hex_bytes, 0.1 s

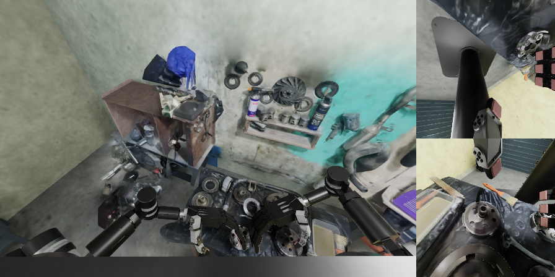R 332 814 192, -32 4 -95, -51 84 20, 114, tips -36 85 166, 55 207 224, 55 235 200, 53 254 168. L 20 800 166, 51 -22 -83, -64 -75 -20, 114, tips -31 -93 162, 46 -215 210, 42 -241 185, 39 -258 152. Base. Camera 929, 0 71 71, 100 0 0

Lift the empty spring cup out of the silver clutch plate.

7F480F801800800800071800800800800800800800800800800800800800800800800800800115800800800800800800800800800800800800800800800
